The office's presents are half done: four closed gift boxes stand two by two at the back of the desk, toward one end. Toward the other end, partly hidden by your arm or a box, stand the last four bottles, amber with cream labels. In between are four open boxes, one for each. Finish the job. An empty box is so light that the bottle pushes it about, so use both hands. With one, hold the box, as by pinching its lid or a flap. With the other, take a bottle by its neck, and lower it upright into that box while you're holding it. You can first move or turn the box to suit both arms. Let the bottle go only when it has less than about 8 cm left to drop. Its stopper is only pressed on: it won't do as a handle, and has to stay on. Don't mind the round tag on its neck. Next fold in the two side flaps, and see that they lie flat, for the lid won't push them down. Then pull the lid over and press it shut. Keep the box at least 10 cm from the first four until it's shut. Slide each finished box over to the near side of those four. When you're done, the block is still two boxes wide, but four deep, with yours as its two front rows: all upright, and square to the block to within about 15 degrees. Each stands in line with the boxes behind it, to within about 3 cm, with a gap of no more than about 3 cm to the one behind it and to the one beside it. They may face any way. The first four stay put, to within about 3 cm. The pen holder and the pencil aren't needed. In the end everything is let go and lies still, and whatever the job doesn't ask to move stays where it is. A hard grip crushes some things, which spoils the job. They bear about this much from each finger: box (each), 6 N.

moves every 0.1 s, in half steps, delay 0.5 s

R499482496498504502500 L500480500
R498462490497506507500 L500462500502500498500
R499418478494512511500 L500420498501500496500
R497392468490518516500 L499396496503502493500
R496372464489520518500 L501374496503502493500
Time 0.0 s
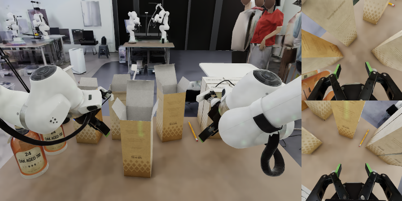C526 R556613406484586549581483556081e597503281 L449614415522585547580512441081e392505294

R494374464487522518500 L499374496503502491500
R474388464485526521500 L492384499501502492500
R456402463484528525500 L482392501501502492495
R417426461482534529492 L448428502503502493494
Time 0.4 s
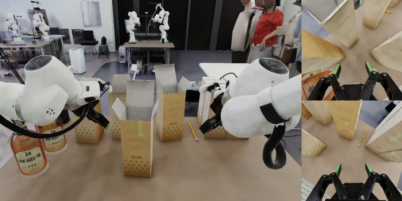C526 R556602404482586548586490550081e600504272 L449602415523584549580511442081e389505288

R399442461481538531492 L421456502503502493495
R380458460482534527480 L387490504503502491500
R380466460486528525486 L379496505505502491500
R385480468489522518475 L375502504505502491500
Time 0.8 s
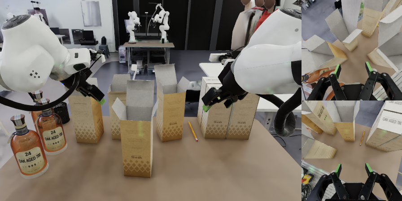C526 R552577396477587544594508534081e604508256 L448576415529581551581508442080e381509276

R388490473492518513484 L377502505505502491500
R416502507494514511472 L384518506503502493495
R443512535495510509480 L389534505503502493495
R477514548497506507489 L410558504505502493495
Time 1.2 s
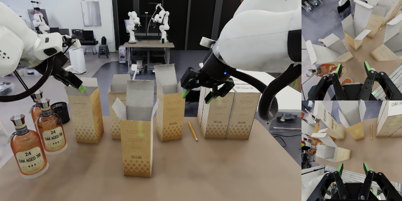C526 R530565388468586539595532507065e601509254 L429568417533578553581506442075e374512269

R486510539 L420570505505502491500
R499502516 L450560504503502493500
R499500504 L466538505503502495500
L489512506
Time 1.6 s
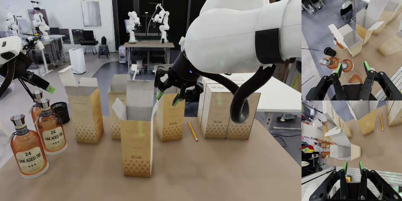C526 R510564385465585538591541493037e597507258 L403570418537575555581503441071e366517265

L496506503
L504498501
hold
hold
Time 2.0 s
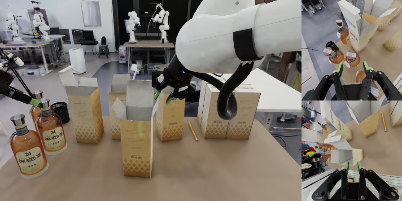C526 R508566391463585538590543491030e594505265 L388583419541572556581500441068e360519266

hold
R497510507 L503514504
R492520511 L505528507
R485538519 L513544516
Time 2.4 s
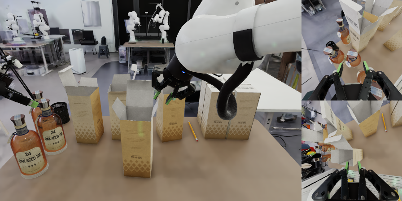C526 R508566391463585538590543491030e594505266 L387584419542571557580500441068e359519267

R479546524 L518550523
R481546523 L523548531500500500493
R483540519 L523542533500500500493
R489522510 L516528526502500500490
R495510505 L509520519502500500495
R500500502500500500470 L504510510500502500460
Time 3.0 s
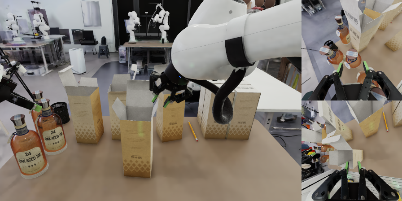C526 R506571393463585538590542492030e593505269 L388590421542571557581500441068e358518271

R500500502500500500470 L503506506500502500460
R498500500498500500473 L501502504500500500460
R498502500498500500483 L500502500500500500460
R500502500500500500492 L500502500500500500460
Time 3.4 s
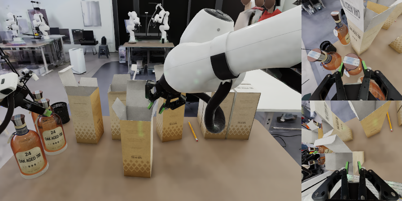C526 R503578396463585538590543492030e591504275 L393598426541571557581500441057e357516281

L500500500500500500466
L500500500500500500466
R504500499501500504500 L502490498500500500466
R510498498501500508497 L502480498
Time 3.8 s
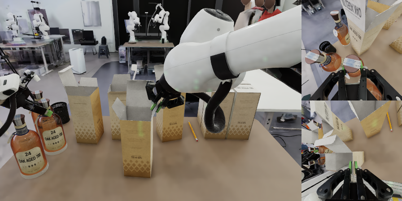C526 R503578396463585538590543491006e591504275 L393599428542571557581500441038e356515283

R522496497501500520497 L518450489500498500490
R532494495502500528497 L532424483500494500490
R537496492503498534497 L559408464498490500490
R535500492504498536497 L572410454496488503490
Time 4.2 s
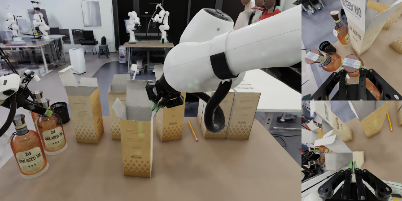C526 R503578396463585538590543491003e591504275 L393599428542571557581500441034e357515282

R533502493503498534497 L583408448496488503490
R534504495505498530497 L581406449498486502490
R527502494503498522497 L579406449498486502490
R525504494503500516497 L579408451498486502490
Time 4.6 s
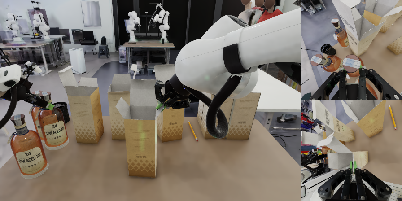C526 R508577397451578539583556491003e596504273 L399589425540571558582500443034e361515276

R515504496501500508497 L580406453496488503490
R508502497501500506497 L580406453496488503490
R502502498 L579406451496486501490
L578406453498484502490
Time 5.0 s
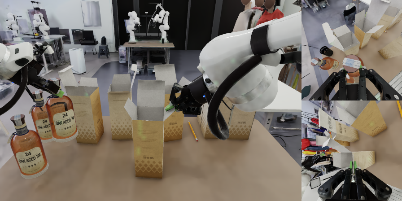C526 R516579396436565540569572493003e605504272 L416570415535573559587499450034e371516262

L578408453498486502490
L580406453498486502490
L581410459498486502490
L583412464498486502490
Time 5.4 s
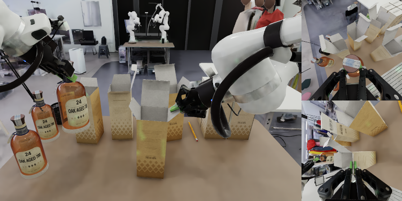C526 R519579395432561541564576493003e608505271 L434552405529575560591498458034e378519254

L590432490498488502490
L597446509498490502490
L606472530498490502490
L613480533498490502490
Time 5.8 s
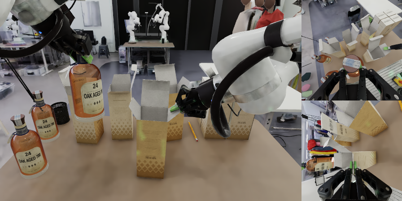C526 R519579395432560541564577493003e608505271 L452534394523576561594498466034e385519252

L613490524500490502490
L612494517500490502490
L587508512500492502490
L565518516500494500490
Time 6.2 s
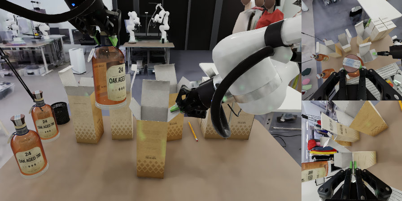C526 R519579395432560541564577493003e608505271 L473522392518577561596499473034e395514259

L529530518
L511538517
L496530511
L497518509
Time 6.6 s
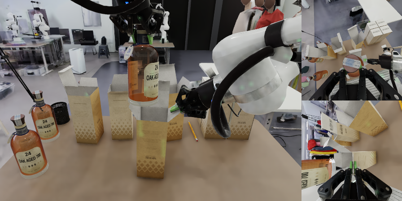C526 R519579395432560541564577493003e608505271 L497523396515578561598499478034e405509274

L498500502
L496494503
L496490503
L496492503
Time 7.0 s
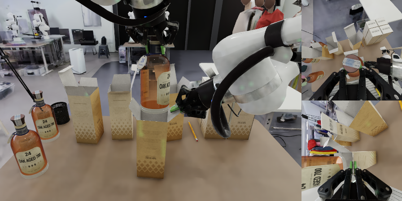C526 R519579395432560541564577493003e608505271 L503531399514579560598499480034e408508279

L496492501
L496492501
L498494500
hold
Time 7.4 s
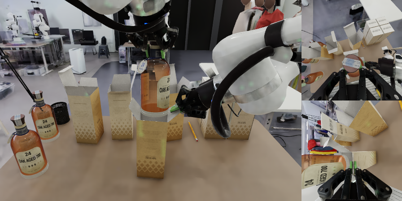C526 R518579395432560541564577493003e608505271 L503533399514579560598498480034e408508279

hold
hold
hold
L498504502
L499510504500498502490
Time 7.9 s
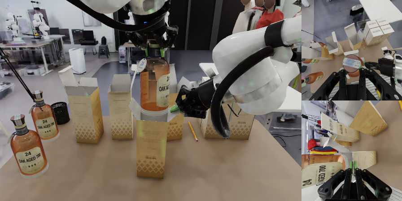C526 R518579395432560541564577493003e608505271 L503533400513578561598499480034e408508279

L499514504
L501514504
L499510504
L499512506
L501512508
L501510506
L501512506
L501512506
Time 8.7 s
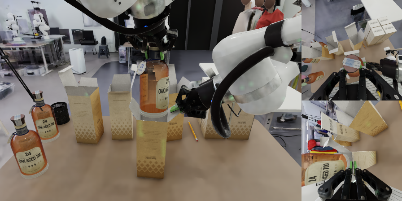C526 R518579395432560541564577493003e608505271 L503535400512578561598500481034e409508279

L501512506
L503510504502500500490
L502512500
L500514500
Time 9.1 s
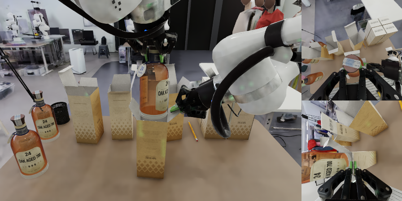C526 R518579395432560541564577493003e608505271 L503537402512578561598500481034e409508279

L498512498
L498510498502500500490
L500508498
L500506498
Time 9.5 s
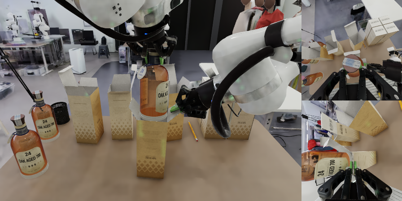C526 R519579395432560541564577493003e608505271 L503539402512578562598500481034e409508279

hold
hold
hold
L499508496504500499490
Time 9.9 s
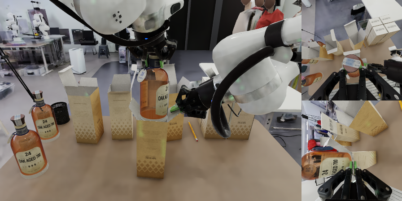C526 R519579395432560541564577493003e609505271 L503542402512577562598500481034e409508279

L499518492
R498500500 L497540484508500499490
L497554480510500498490
R496500501 L497570480512500498490
R494502501 L495580483510500500490
R494502501 L494590491506500499490
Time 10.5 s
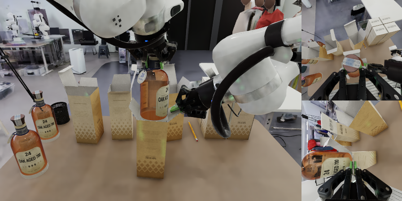C526 R519579395432560541564577493003e609505271 L503543401512577563598500481034e409508277

R494502503 L495596497
R496502503 L494596501
R496502503 L496592503
L499574504
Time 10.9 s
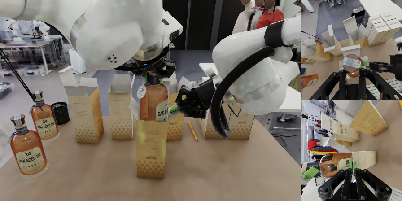C526 R518579395431560541564577493003e608505271 L502555398512572568598501481034e409510270

L501558504
L503532504502500500522
L502520502502500500522
L500506502502500500522
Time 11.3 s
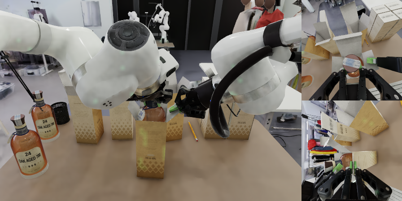C526 R518579395431560541564577493003e608505272 L501575396512571569598501481034e412512268

L496506499500500502515
L496508499498500502508
L498506498
L498506498
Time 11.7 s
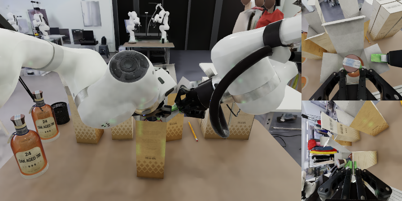C526 R518579395431560541564577493003e608504272 L501586397513571570598501481037e415512270

L498506498
L500506498
L500504498
hold
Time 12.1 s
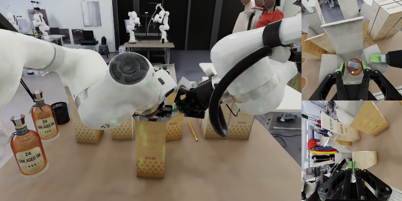C526 R517579395431560541564577493003e608504272 L501586397513570570598501481056e416512269

hold
hold
L499480492
L498462486
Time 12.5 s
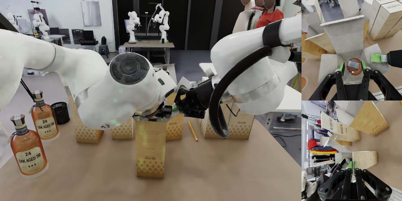C526 R517579395431560541564577493003e608504272 L501586397513570570598501481056e415512269

R500502502500500498514 L490424475500504500500
R500502502500500498509 L483404468500508500500
R500498502500500500524 L454414479500524498495
R496484501502500502515 L430438495502540498495
R492470499502500502515 L405486513501552496483
R485464496500500500506 L399510514501556496486
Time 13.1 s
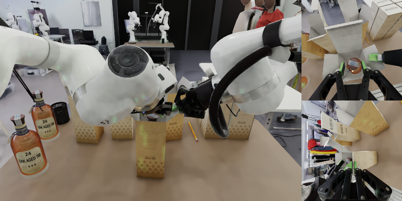C526 R517579395431560541564577494004e608504272 L501581395513571570598501480056e412512268

R474460500 L413542512501558496476
R464466500 L426556516501560496484
R456490503 L453580520501558494472e379510615
R455508507 L473590522501558494478e396516634
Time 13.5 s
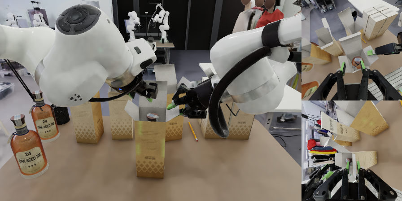C526 R517579395432560541564577494027e608504272 L490565393528570566591502460050e394512265

R473522506500500500489 L512568514501542496477e443508614
R488522504500500500489 L540542510502524498485e488498591
R500522500500500502475 L547488505502508498494
R498524500502500502484 L535454503
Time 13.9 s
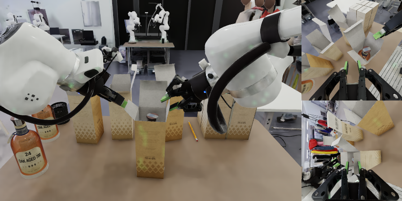C526 R511572395431560541564577494030e607504271 L474574396552569551570501428027e369512276

R496524501502500500482 L532444499
R494518503500500500492 L542452497
R498504502 L558478497
R502498502 L565500500
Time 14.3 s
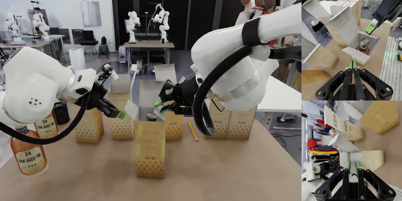C526 R506577395432561540564576493019e603504276 L477585398564567537550500413000e359513295

R523476506 L553524500
R540454512 L537530502
R564446520496494503500 L512526502
R573460529492490503500 L506516501
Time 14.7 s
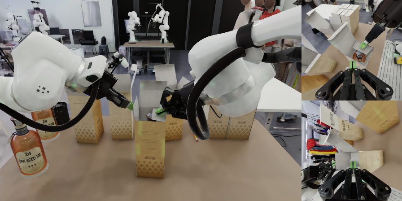C526 R506581395432561541564577493000e603503278 L486576397565567536549500413000e363511296

R567474554490486502500 L500508502
R548474569490486502500 L500508500
R518480588488486504500 L493498495
R506484598490486504500 L489486492
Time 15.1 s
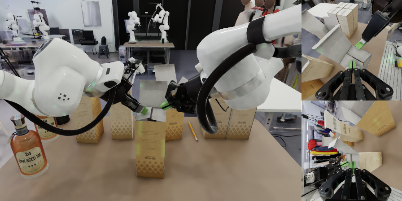C526 R512575398431560541564577494000e605504276 L495581396564567537550500413000e372508301

R498482589492488503500 L467460483
R500484575492490501500 L450436476
R500488536496494501500 L422444470
R501494516 L412460467
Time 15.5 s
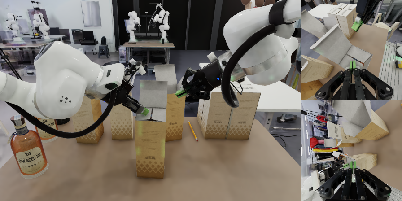C526 R524569409427561531562578494000e605504279 L496581396565567537550500413000e372508301

L427478477
L449484482
L479494495e494510475
L494498499e504500485
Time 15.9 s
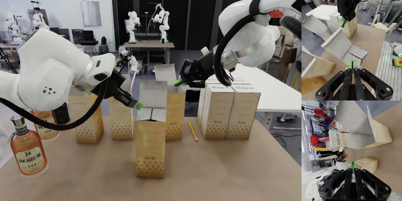C526 R524566426424561522561579494000e598504296 L489573392565567536549500413000e364511294

hold
hold
L498496502
L498496502
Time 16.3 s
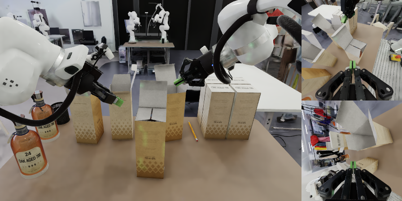C526 R524566427424561521561579494000e597504298 L476569388565567536549499413000e353518282

L498498502
hold
hold
R486500502 L492494515507502505500
R470500505 L485490531512506510500
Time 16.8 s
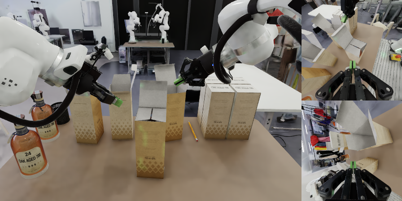C526 R524566426424561521561579494000e597504297 L475568388564567536549500413000e353518281

R438500504 L468484564520512521514
R420500505 L459480584527518530508
R426494479 L456482602532520533522
R444490454 L460490604534522533514
R471484420 L469504608534522533531
R485486403 L475508607536522533523
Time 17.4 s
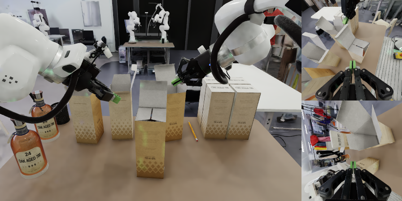C526 R520566426424561521561579494000e596504298 L473567392562568539546509412002e355517281

R494502400 L491516586531518528532
R494514402 L501522567524514523524
R492540414 L507518533514510512525
R494552422 L507510517505504505517
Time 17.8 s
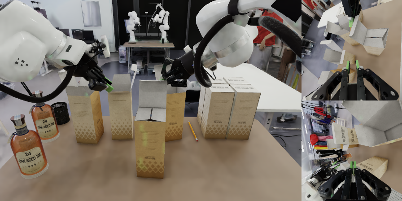C526 R506564420424561521561579494000e595504296 L463564413551571548526540412023e361512288

R495564446 L503502504502502502509
R496562462
R497546484
R497536494
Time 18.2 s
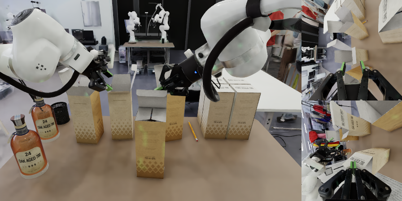C526 R504565399424561521562579494000e602503282 L461568429544570556506560421055e370509297

R496516501
R496510501
R491498497494500491500
R485486494491502481500
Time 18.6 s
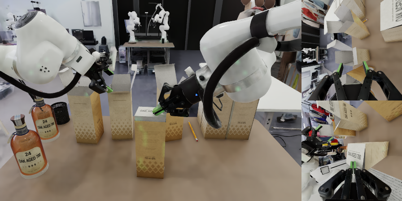C526 R503578388424561521562578494000e606504277 L462568430544569557504562422068e371508299

R469476481483504468500
R475482484486504474500
R470484476482506462500
R458488462476508451514
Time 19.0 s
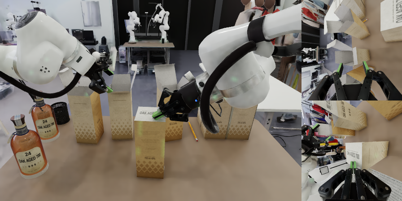C526 R503580387424561522562578494000e605504277 L462568431544569557504562422068e371508299

R460484468481506458514
R456484466479508455511
R464508463477514447517
R438504453481516434514
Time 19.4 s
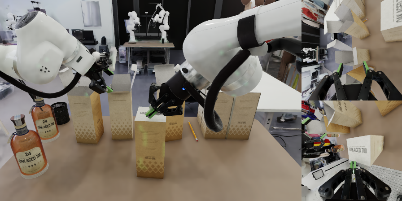C526 R497576383438576516575565485000e601503277 L462568431544569557504562422068e371508299

R455544483504520447526
R482582513521524454516
R490616526538524461525
R492622528547524462518
